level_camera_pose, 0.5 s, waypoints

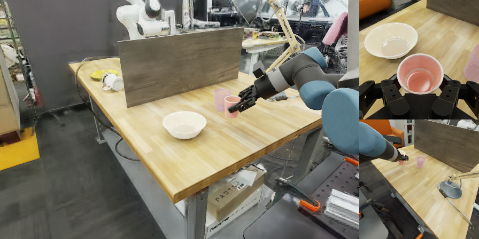R 186 349 712, -73 64 25, 32 0 95, 54. Camera 441, -1 49 87, 100 2 0
R546587428427564525532500595054

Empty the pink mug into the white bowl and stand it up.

R547591428427564525532500595014
